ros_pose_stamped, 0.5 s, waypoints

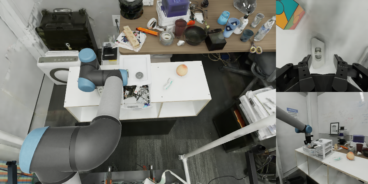R 680 141 367, 1 -2 -100, 42 -91 3, 49. Camera 158 -86 1303, 45 0 -89, -1 -100 0
pose: {position: {x: 0.6802, y: 0.1409, z: 0.3673}, orientation: {x: 0.976, y: 0.217, z: 0.002, w: 0.012}}
gripper: {position: 0.0489}

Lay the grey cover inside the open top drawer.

pose: {position: {x: 0.6721, y: 0.1489, z: 0.3695}, orientation: {x: 0.976, y: 0.217, z: -0.004, w: 0.005}}
gripper: {position: 0.0541}
